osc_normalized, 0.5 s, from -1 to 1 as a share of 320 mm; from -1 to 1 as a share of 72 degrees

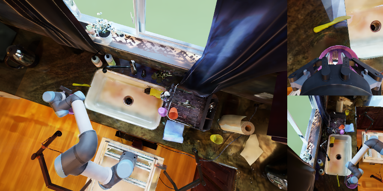R 372 630 54, 13 -3 -99, -16 -99 1, 42. Camera 396 -20 1271, 15 5 -99, 30 -95 0

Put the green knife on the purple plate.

[0.016, 0.007, -0.001, 0.006, 0.003, -0.038, 0.01]
